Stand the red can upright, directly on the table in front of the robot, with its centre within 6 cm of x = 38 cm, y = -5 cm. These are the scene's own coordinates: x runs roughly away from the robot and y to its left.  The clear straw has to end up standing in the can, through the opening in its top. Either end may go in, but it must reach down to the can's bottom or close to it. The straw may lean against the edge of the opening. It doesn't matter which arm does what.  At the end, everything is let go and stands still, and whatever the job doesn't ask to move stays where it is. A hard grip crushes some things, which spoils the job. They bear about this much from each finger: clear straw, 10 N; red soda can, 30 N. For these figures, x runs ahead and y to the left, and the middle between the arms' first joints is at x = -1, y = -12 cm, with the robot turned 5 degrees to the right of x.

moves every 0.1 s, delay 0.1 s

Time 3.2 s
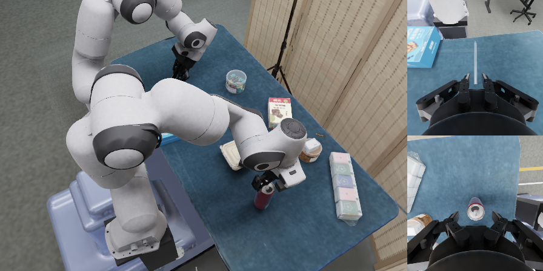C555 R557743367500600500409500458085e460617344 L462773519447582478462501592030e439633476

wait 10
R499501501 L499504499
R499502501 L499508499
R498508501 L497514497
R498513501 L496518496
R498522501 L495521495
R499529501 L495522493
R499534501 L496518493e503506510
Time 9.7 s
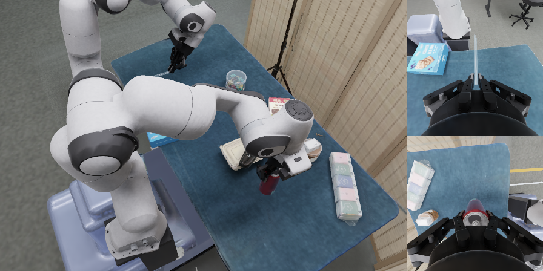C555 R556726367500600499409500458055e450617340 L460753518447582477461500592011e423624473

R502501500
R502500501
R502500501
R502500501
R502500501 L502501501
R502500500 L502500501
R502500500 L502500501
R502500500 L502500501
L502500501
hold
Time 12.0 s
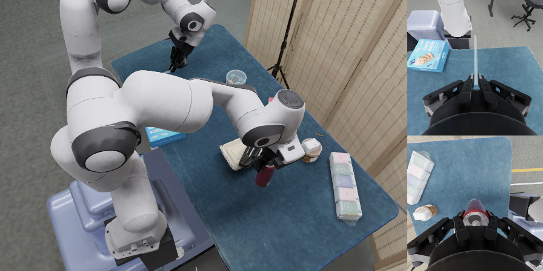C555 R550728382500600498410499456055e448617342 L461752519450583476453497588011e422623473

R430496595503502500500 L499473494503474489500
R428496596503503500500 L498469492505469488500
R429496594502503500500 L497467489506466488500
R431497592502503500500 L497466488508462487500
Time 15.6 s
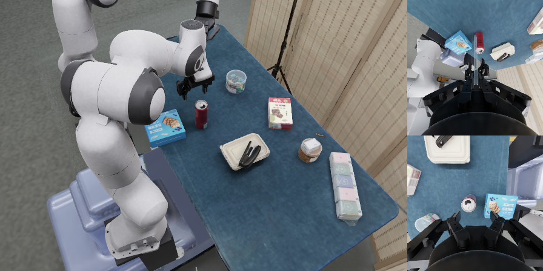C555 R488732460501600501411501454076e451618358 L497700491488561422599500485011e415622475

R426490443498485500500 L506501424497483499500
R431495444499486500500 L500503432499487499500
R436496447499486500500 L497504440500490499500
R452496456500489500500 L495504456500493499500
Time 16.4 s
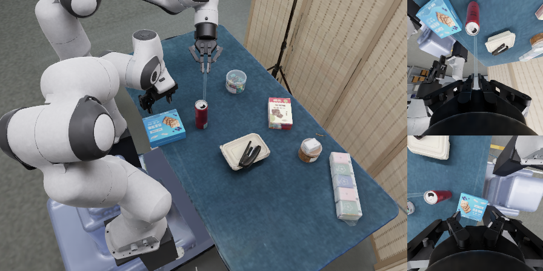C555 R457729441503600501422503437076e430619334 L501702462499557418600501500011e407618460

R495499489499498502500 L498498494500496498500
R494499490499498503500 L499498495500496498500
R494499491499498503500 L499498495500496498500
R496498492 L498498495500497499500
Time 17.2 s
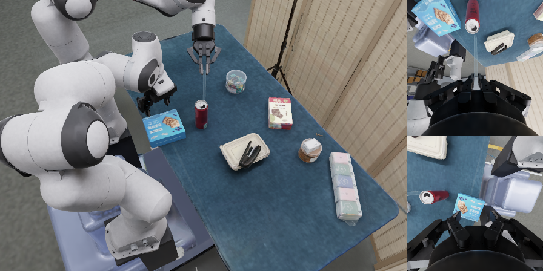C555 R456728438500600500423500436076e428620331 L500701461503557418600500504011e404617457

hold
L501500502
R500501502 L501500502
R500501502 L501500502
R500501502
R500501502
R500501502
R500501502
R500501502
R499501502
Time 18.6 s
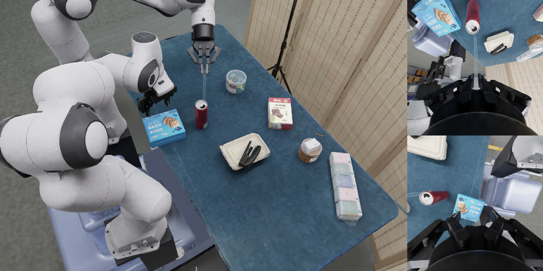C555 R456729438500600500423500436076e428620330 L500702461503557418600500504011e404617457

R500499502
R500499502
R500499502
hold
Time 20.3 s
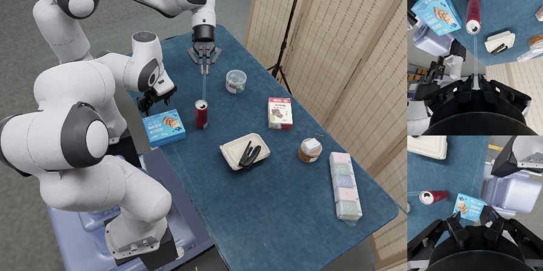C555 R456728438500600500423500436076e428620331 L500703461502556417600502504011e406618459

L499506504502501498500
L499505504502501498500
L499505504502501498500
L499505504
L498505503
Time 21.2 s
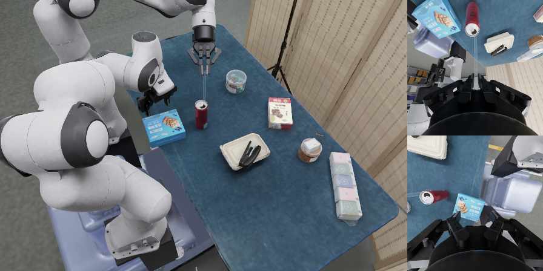C555 R456728438500600500423500436076e428620331 L500704462503557418600500503011e406618459

hold
L499501499
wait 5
L499502498
L499505498
L499508498
L499510498
L500511498
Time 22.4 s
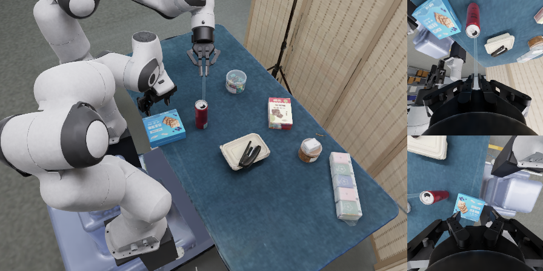C555 R456728438500600500423500436076e428620331 L500706462503557418600500503011e406618459

L501511498
L501511498
L502511498
L502512498
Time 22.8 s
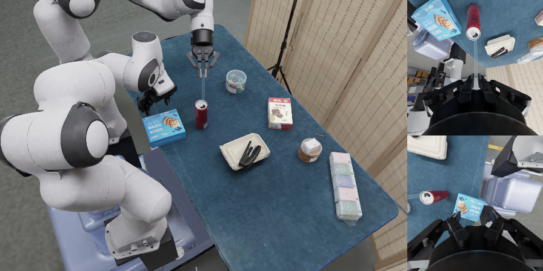C555 R456728438500600500423500436076e428620331 L499709462503558418600500504011e406618459

L503512498
L503509498
L503506498
L503503499
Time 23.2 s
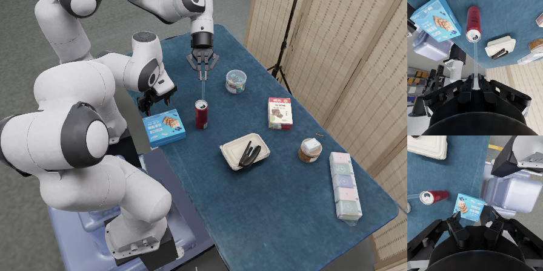C555 R456728438500600500423500436076e428620331 L499712462503558418600500504011e407618460

L503502499
L503501499
L502500499
L502499500
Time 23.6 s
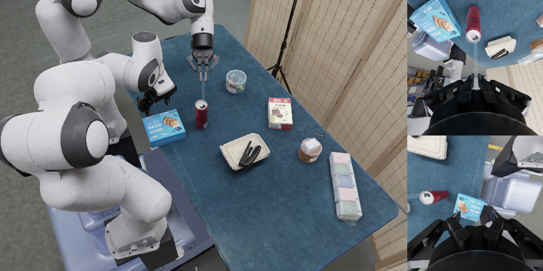C555 R456728438500600500423500436076e428620331 L499712462503557418600500503011e407618460

L502499500
L502498501
L502498501
L502498501
L502499500
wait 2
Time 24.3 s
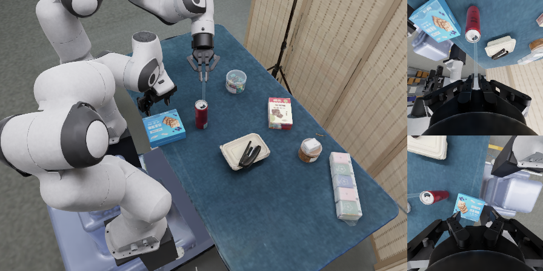C555 R456728438500600500423500436076e428620331 L500712462503557418600500503011e408618461

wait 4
L500502500
L500506500
L500516500
L500526500
L499538500
L497547499
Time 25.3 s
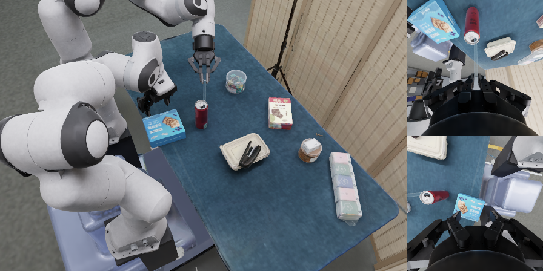C555 R456728438500600500423500436076e428620331 L501716462503557418600500503011e410618463

L496553499
L495554499
L495550499
L495544499
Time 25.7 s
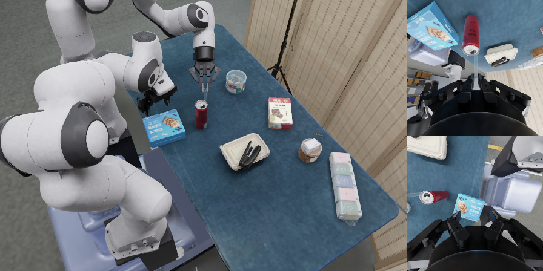C555 R456728438500600500423500436076e428620331 L501731462503557418600500504011e416621469

L496533499
L496524499
L496514499
L496508500
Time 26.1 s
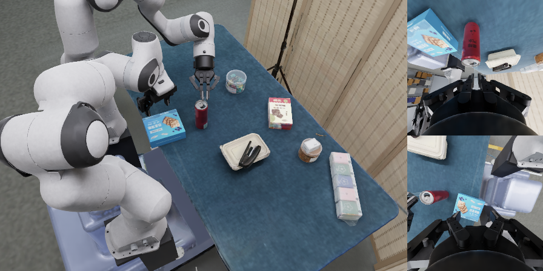C555 R456728438500600500423500436076e428620331 L501740462502556417600501503011e420623473

L496504500502500499527
L496503500502500499527
L496502500502500499524
L495502500501500500516
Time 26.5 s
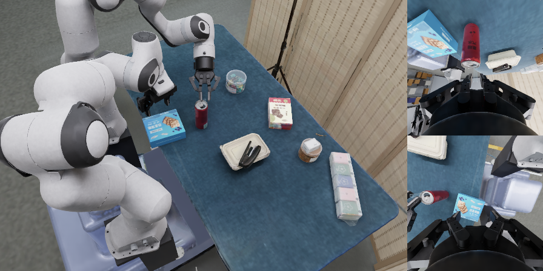C555 R456728438500600500423500436076e428620331 L501740462502556417600500503027e421623474

L495497506501499500508
L495493512
L495481528
L494469543
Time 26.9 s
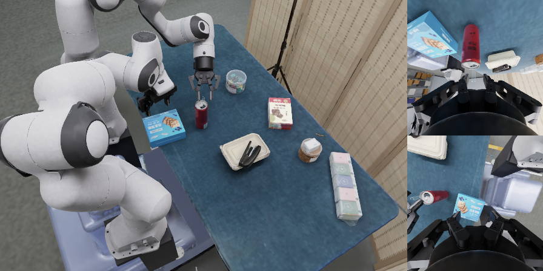C555 R456728438500600500423500436076e428620331 L501740464503557418600500504039e420623474

L494459554
L495453561
L496460550
L497468538
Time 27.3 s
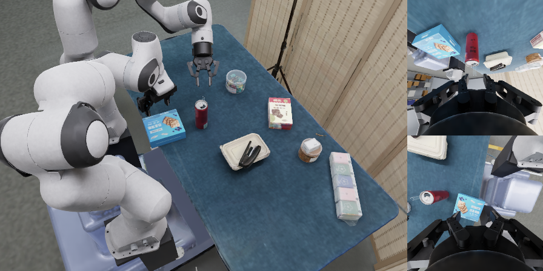C555 R456728438500600500423500436076e428620331 L500731477505558419600497504039e418622475

L498480520499501503500
L498488509499501504500
L498493503499501504500
L497495502498501504500
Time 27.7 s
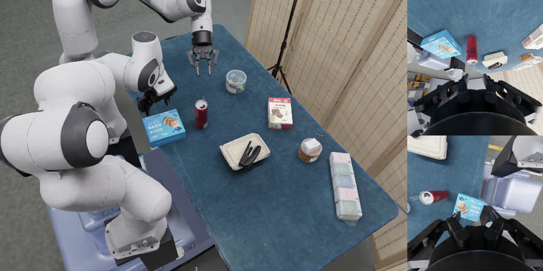C555 R456728438500600500423500436076e428620331 L500726484505558419600497504039e417622476

L498495502498501504500
L498495502498501504500
L499496503499500503500
L500498503
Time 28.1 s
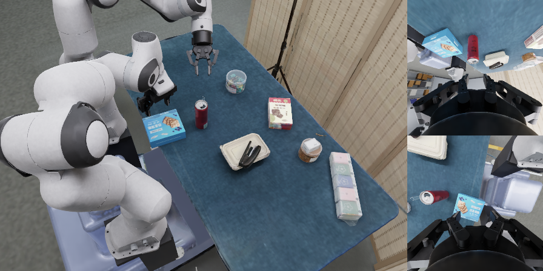C555 R456728438500600500423500436076e428620331 L499725484503558418600499503039e417622476

L500499503
L500500502
hold
hold
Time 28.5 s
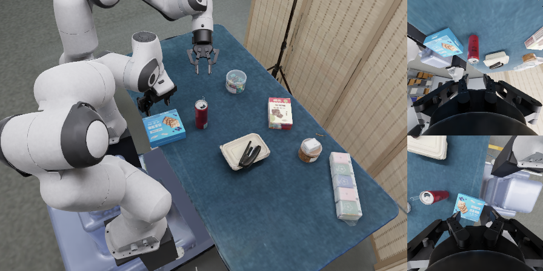C555 R456728438500600500423500436076e428620331 L499725485503557418600500504039e417623476

hold
hold
hold
hold
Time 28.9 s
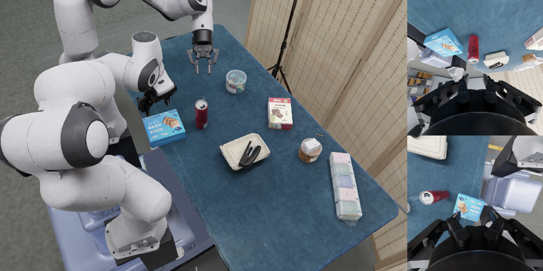C555 R456728438500600500423500436076e428620331 L499725485503557418600500504039e417623477

hold
hold
hold
hold
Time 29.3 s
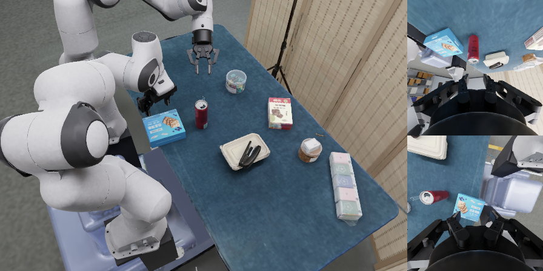C555 R456728438500600500423500436076e428620331 L499725485503557418600500504039e417623477

hold
hold
hold
hold
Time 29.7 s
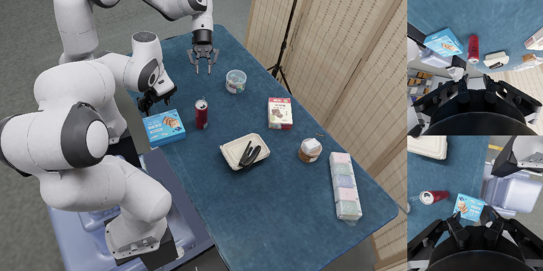C555 R456728438500600500423500436076e428620331 L499725485503557418600500504039e417623477

done
